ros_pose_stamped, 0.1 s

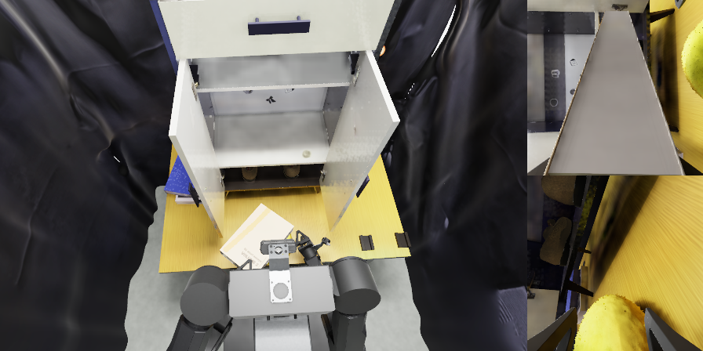R 296 -134 113, 92 26 -29, -18 -39 -90, 55. L 141 96 292, 89 -45 -9, -8 4 -100, 43. Camera -107 35 1449, 48 -1 -88, -5 -100 -2
right_pose: {position: {x: 0.2964, y: -0.1343, z: 0.1130}, orientation: {x: -0.714, y: 0.370, z: -0.431, w: 0.409}}
right_gripper: {position: 0.0555}
left_pose: {position: {x: 0.1406, y: 0.0962, z: 0.2918}, orientation: {x: -0.388, y: 0.627, z: -0.576, w: 0.354}}
left_gripper: {position: 0.0426}

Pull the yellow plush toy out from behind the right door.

right_pose: {position: {x: 0.2866, y: -0.1449, z: 0.0768}, orientation: {x: -0.651, y: 0.456, z: -0.407, w: 0.449}}
right_gripper: {position: 0.0561}
left_pose: {position: {x: 0.1886, y: 0.0668, z: 0.3327}, orientation: {x: -0.365, y: 0.614, z: -0.600, w: 0.360}}
left_gripper: {position: 0.0000}
